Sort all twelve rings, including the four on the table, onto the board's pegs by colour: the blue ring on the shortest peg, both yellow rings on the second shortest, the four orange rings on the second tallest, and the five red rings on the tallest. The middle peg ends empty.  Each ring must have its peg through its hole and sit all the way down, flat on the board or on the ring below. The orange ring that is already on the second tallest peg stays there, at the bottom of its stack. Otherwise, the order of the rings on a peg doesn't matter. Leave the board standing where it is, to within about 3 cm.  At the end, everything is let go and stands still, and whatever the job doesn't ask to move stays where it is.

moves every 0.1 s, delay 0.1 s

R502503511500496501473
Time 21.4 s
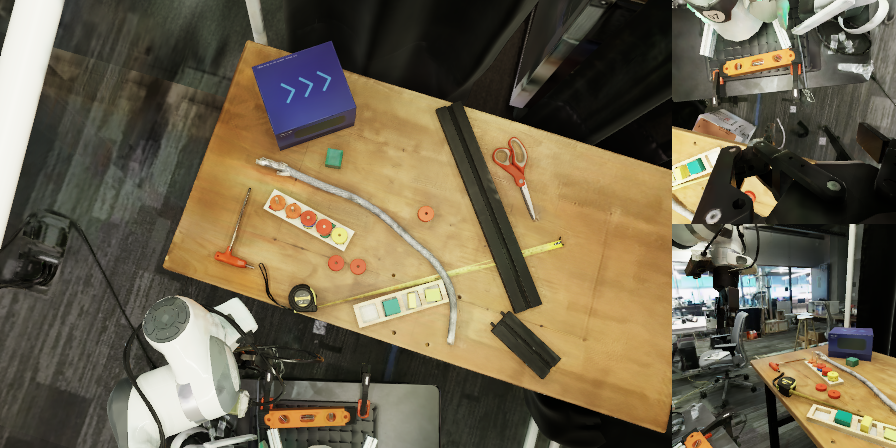C580 R457790233514596475402517512082e489686144

R503506521501492502473
R506510535502486503476
R508513546502483503486
R509512547501484503500
R508513550501483504500
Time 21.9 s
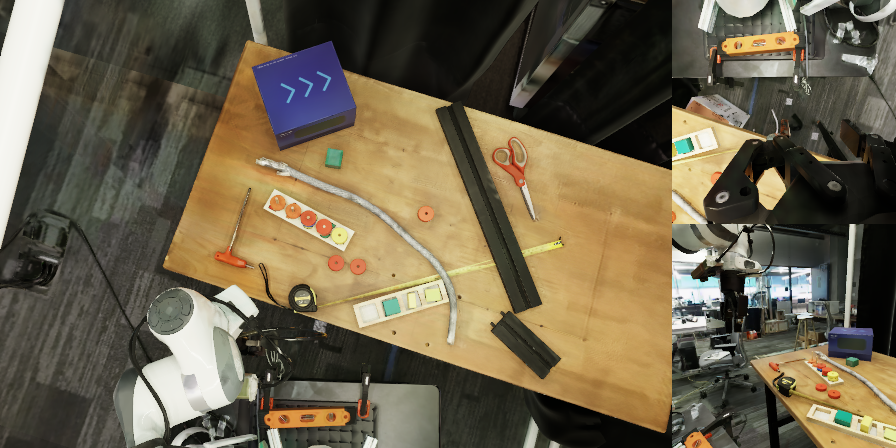C580 R458794242514597480401514498054e488685150

R507513552501482504500
R507512551501482504500
R507512551501482504500
R507513553501481504500
R508512551501482504500
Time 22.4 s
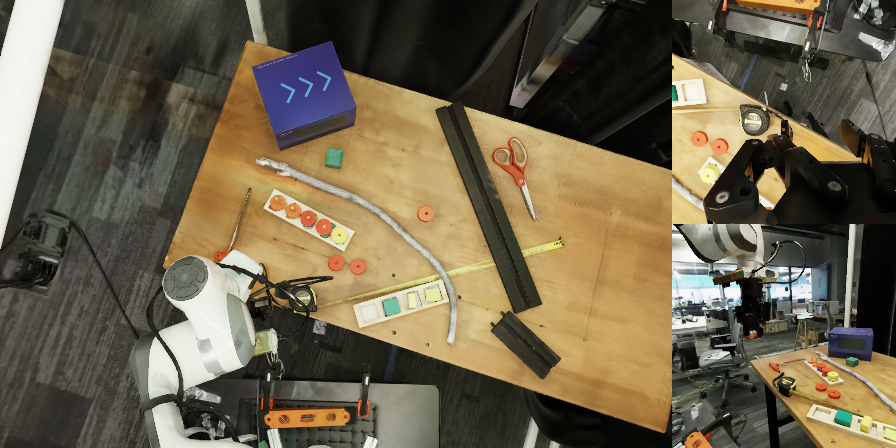C580 R461799259513598485403509477054e488683165

R508513552501482504500
R508513553502481504500
R508513552502482503500
R508514553502481503500
R508514554502481504500
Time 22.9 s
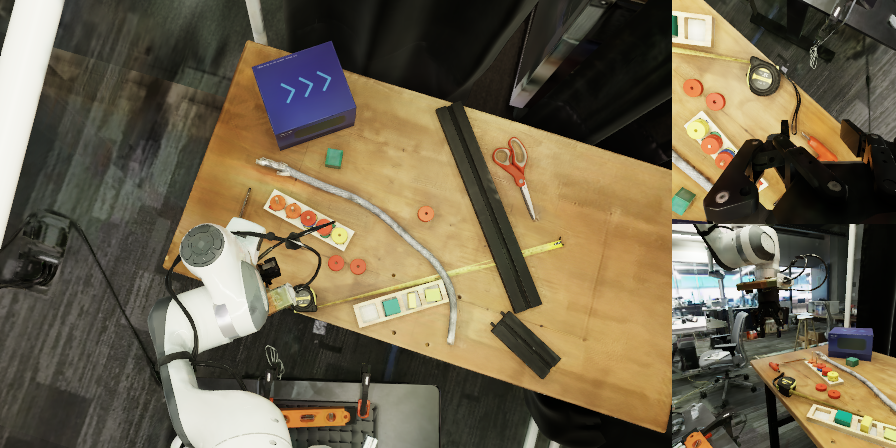C580 R463803275511599489410505456054e488684179

R507513552502482504500
R508514553502482504500
R508514554502481503500
R508514553503482503500
R508514554503481503500
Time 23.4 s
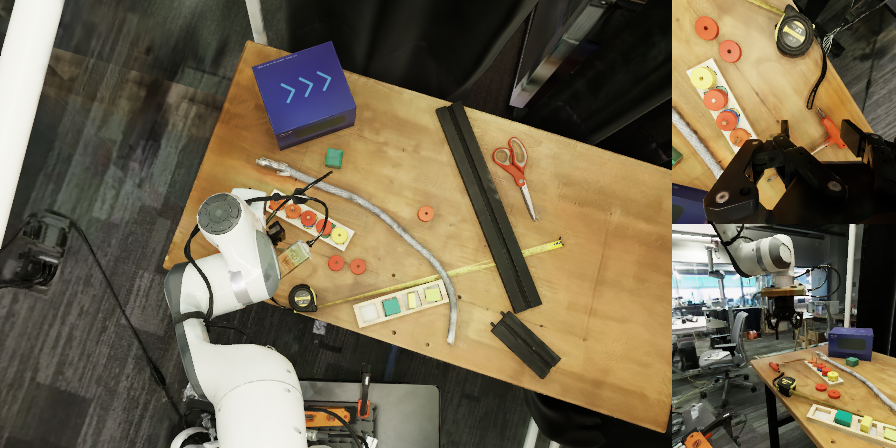C580 R465808290508599493421502439054e489686192

R509515555503481504500
R509514553503481503500
R509513550502483503500
R507512546502485503500
R506510541502487502500
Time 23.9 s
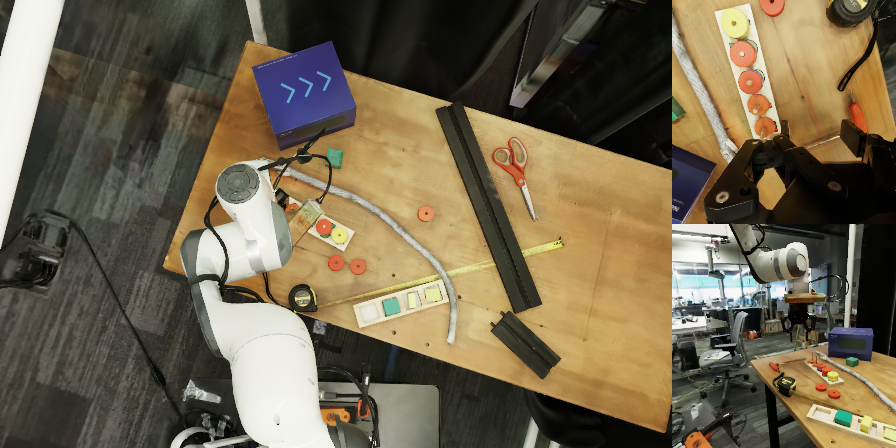C580 R468813307503600497437499422054e491691206

R505508536502488502500
R505506531502490501500
R505505526502492501500
R504503522502493501500
R504503520502494500500
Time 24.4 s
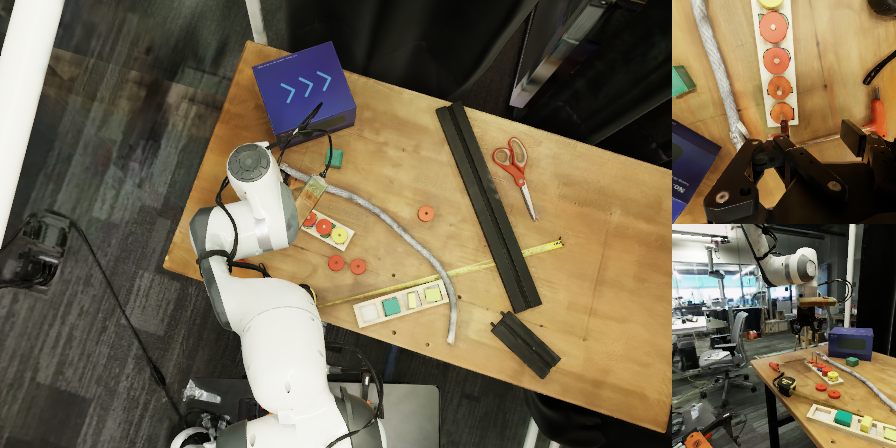C580 R469816315501600498446499416054e492695213

R504502519502494500500
R504502518502495500500
R504502518502495501500
R504502515502496500500
R503501512502497500500
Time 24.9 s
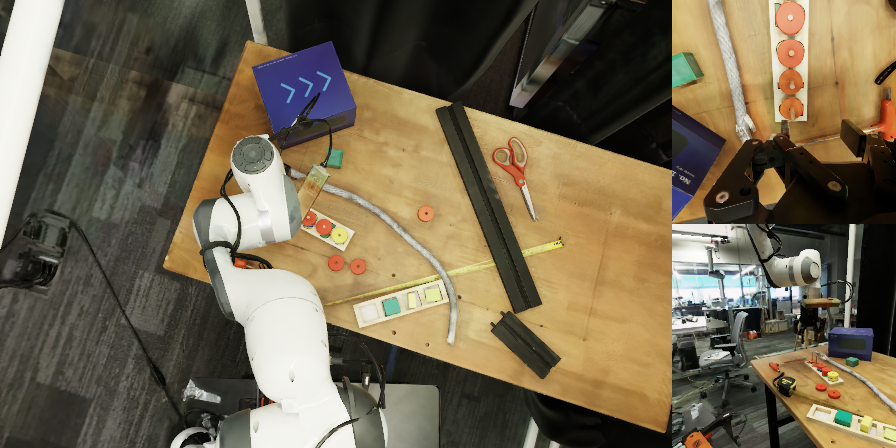C580 R470817319500600499450499413054e493697215

R502500509
R502499508
R502499507
R502499507
R502500506
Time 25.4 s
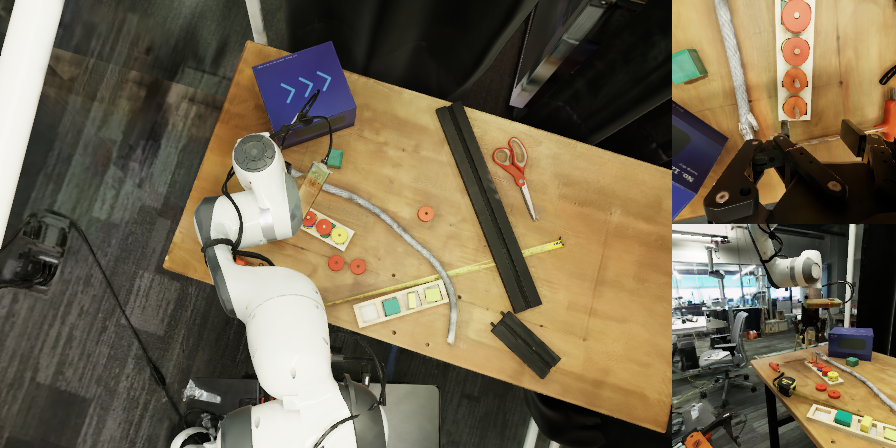C580 R470817320500600499451500413054e493698216

R501500504
R501500502
R500500501
hold
hold
